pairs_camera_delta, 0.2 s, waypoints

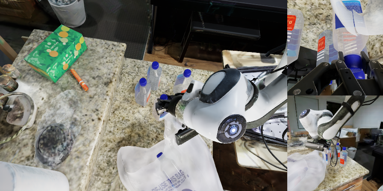R 78 15 708, -31 -17 94, -89 40 -22, 33. Camera 808, 1 -44 -90

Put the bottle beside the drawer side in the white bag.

position x=-35 y=-1 z=-11 rotation rx=-6.0 ry=+4.9 rz=-0.8 grip=-33
